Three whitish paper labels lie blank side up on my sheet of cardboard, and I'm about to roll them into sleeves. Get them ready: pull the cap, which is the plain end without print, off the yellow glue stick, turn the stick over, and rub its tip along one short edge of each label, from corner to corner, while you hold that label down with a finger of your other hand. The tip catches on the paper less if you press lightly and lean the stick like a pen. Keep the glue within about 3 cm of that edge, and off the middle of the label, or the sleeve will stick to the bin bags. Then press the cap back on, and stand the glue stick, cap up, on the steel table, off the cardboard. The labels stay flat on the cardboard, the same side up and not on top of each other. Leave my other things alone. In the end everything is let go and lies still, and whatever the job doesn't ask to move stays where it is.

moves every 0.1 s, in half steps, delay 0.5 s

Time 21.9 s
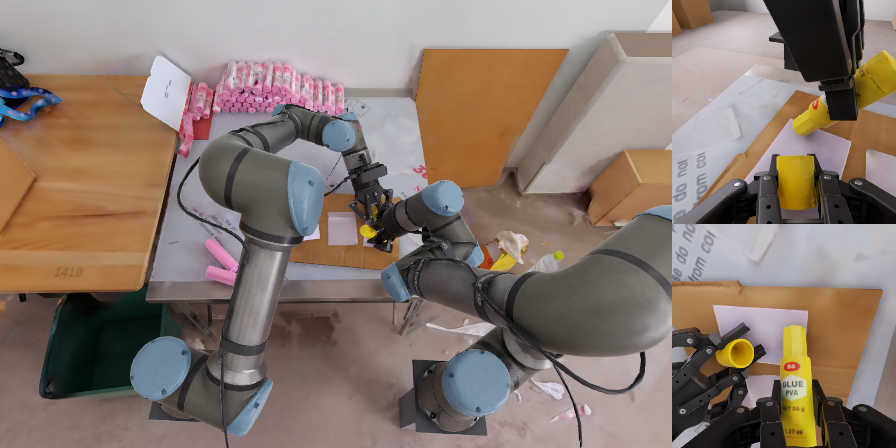C560 R525745382463591519489516402030 L534756395533556424408501460029

R477500504
R480498503
R478498503
R478500503
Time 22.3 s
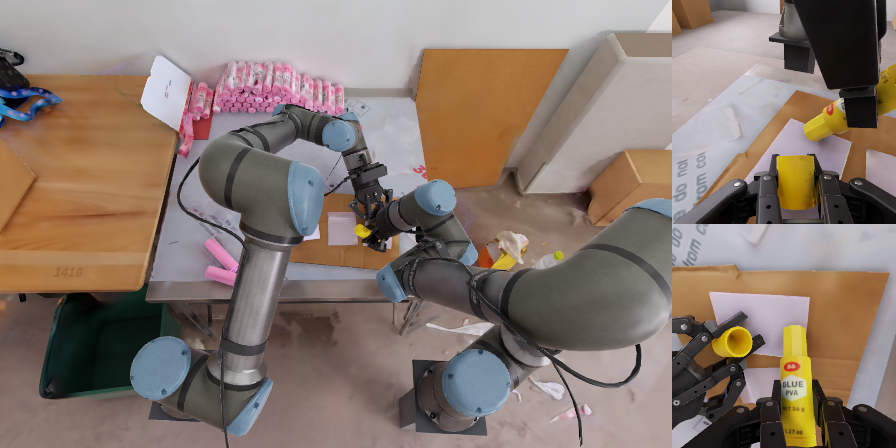C560 R521745383463591519489516402030 L534756395533556424408501461029

R477500504
R479500505
R480498503
R482498502
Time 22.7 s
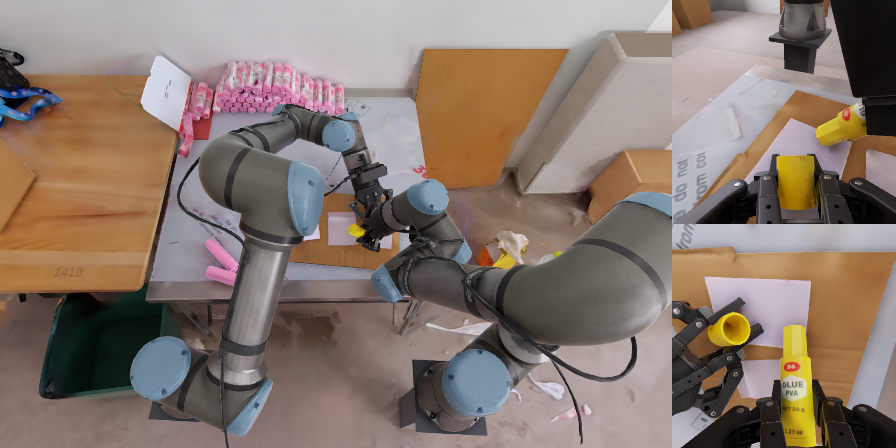C560 R518745383463591519489516402030 L534756395533556424408501461029

R487492502
R490488503
R493480502 L500492500
R495476502 L501482498
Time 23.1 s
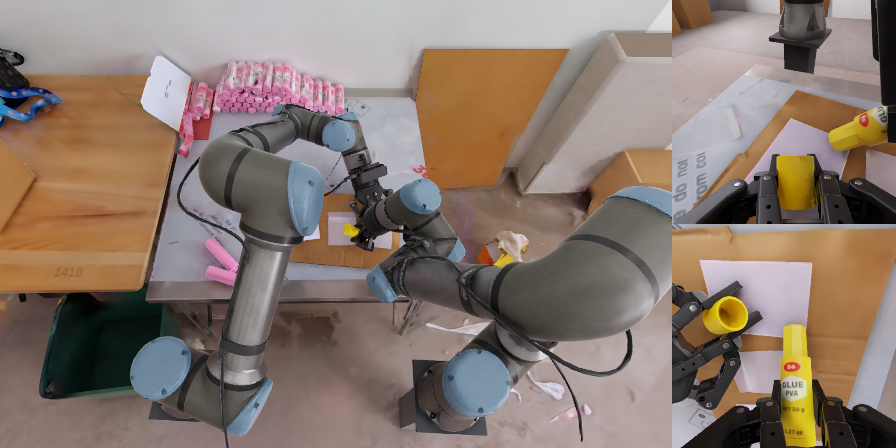C560 R514745384463591519489516402030 L534756395533556424408501461029

R496474501 L494474498
R497478501501498503490 L489468500
R497484501 L490476503502500501490
R499490502501496504490 L482486502504502501490
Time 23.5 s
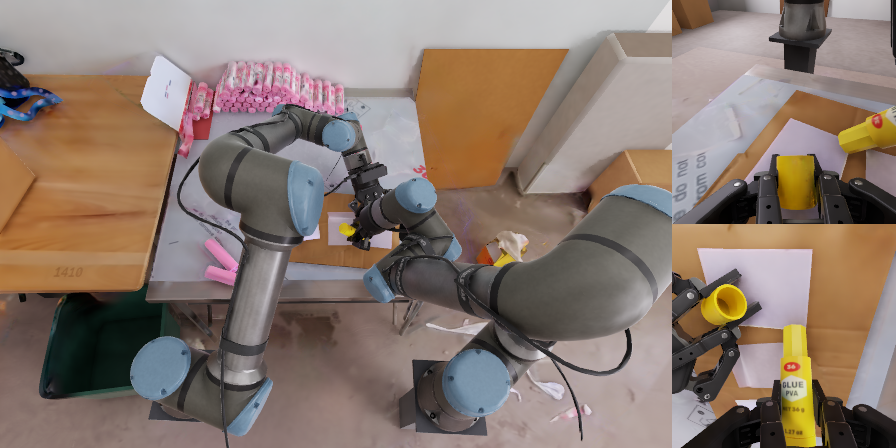C560 R512744384463591518489516402030 L534756395533556424408501461029

R499494502501496504490 L476496502504504501490
R502494501500494506490 L467496503504504501490
R502496501501494504490 L469496504504504501490
L478494503
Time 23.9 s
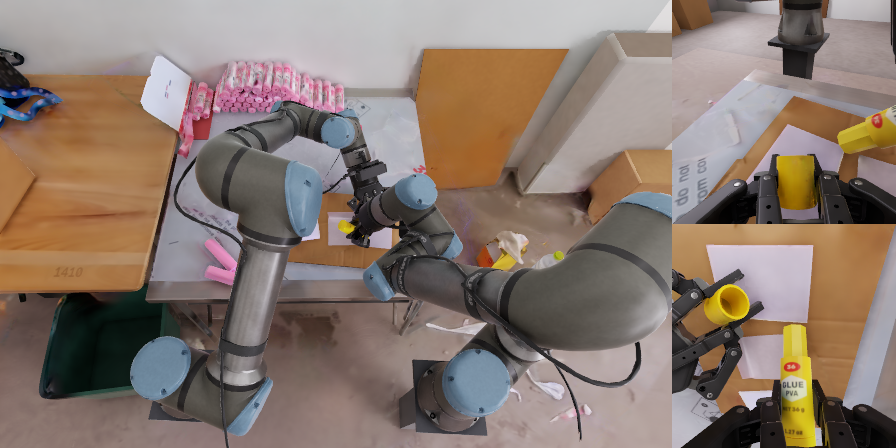C560 R511741384463591518490516402030 L533752394533556424408501461029

R502498501501496504490 L478496503504504499490
R502498501500496506490 L473496503506504500490
R502498501500494506490 L467498503506504502490
R503498499501494504490 L467498503506504502490
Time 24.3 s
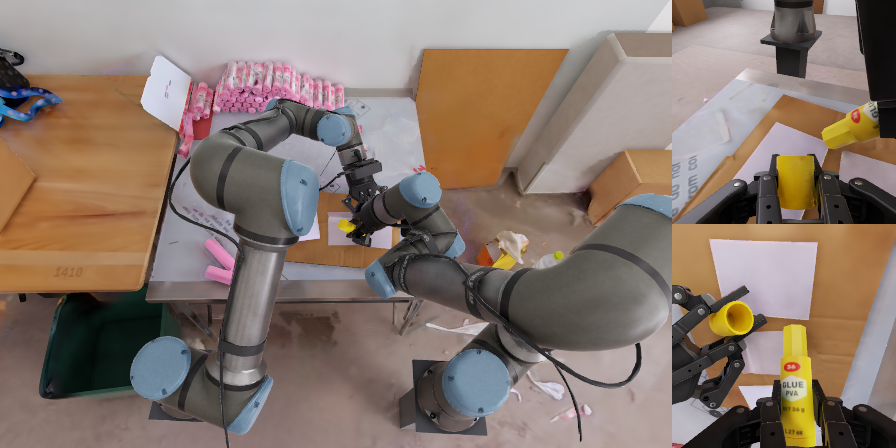C560 R511740384460590517492516402030 L528751395530558425407500463029

R503498499501496504490 L471498502
R502498501501496504490 L471496502504504499490
R502500501500496506490 L471496502504504501490
R502500501501494504490 L469498504506504502490
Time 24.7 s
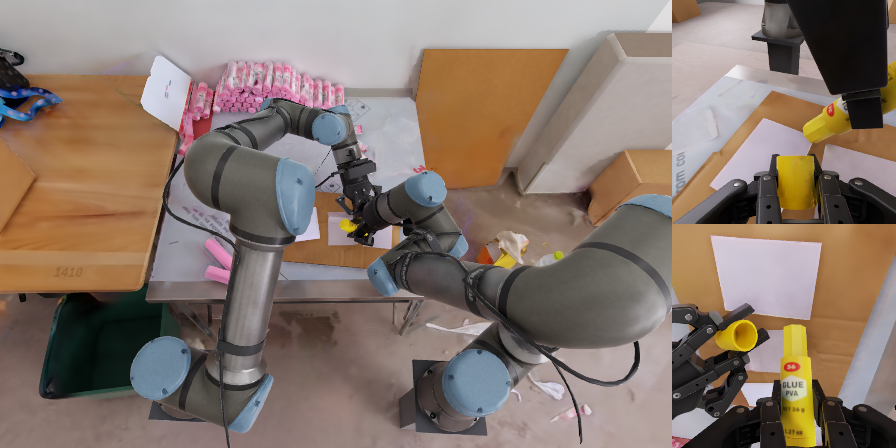C560 R512739384457589516494516401030 L524751395528561426406501465029

R502498501501496504490 L471498502506502502490
R503498499501496504490 L475498504504502499490
L482496502
R502500501499496504490 L484498503503502499490
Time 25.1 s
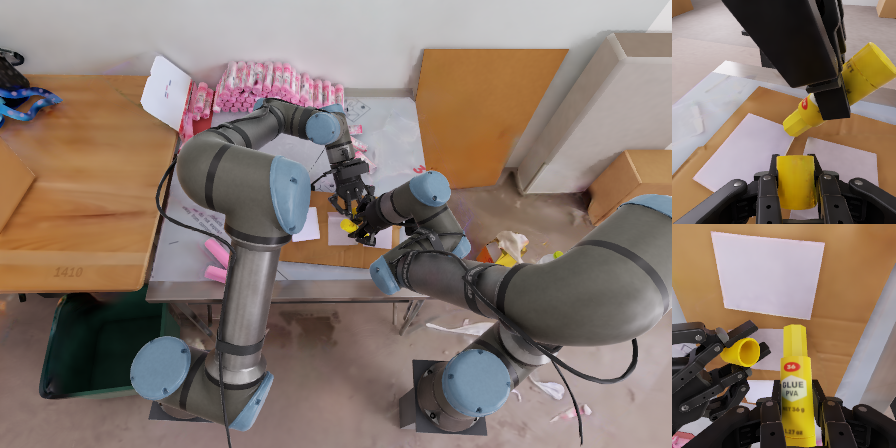C560 R512739384454587515497516401030 L518751395526562426406500467029

L483500500504502501490
R500502500499496502490 L482502502
L484502503504502501490
R500502500501498503490 L489500502
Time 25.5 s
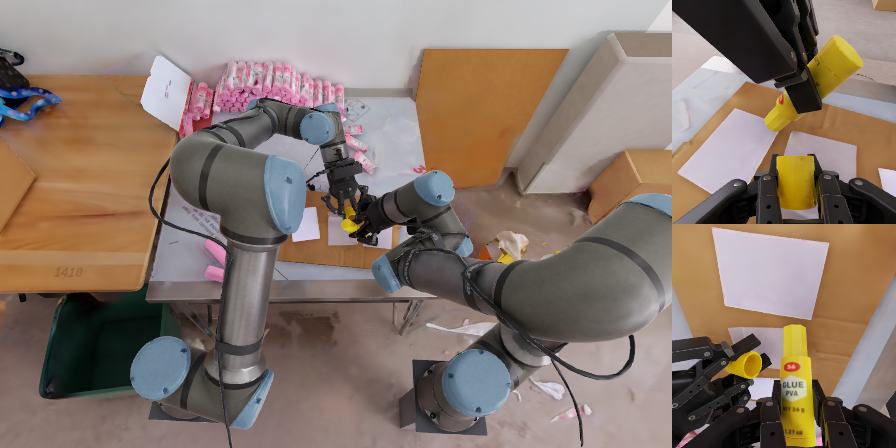C560 R512739384451586514499516401030 L513751396524565428405500469029

R502502501501498504490 L489500502
L491500501502502501490
R498502499 L493502502
R498504499 L499504502
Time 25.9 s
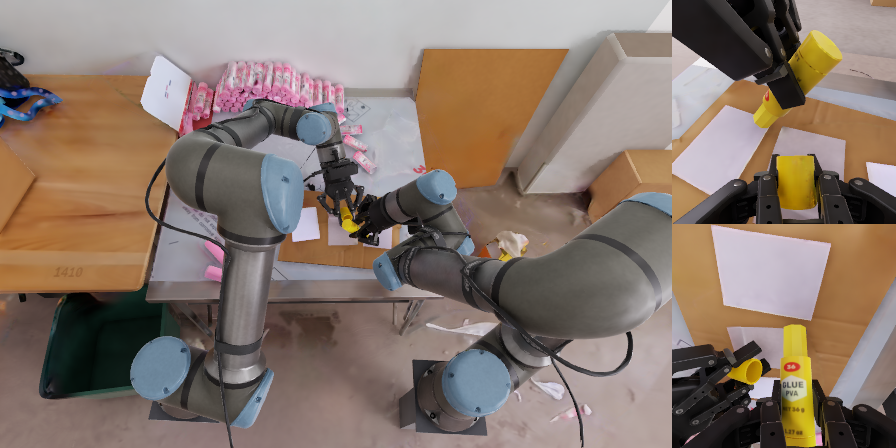C560 R512739384450585513501515401030 L510752396522566428405500470029

R498506499 L502506501
R498506499 L502508501
R498506499 L501508498
R497506501 L501506498
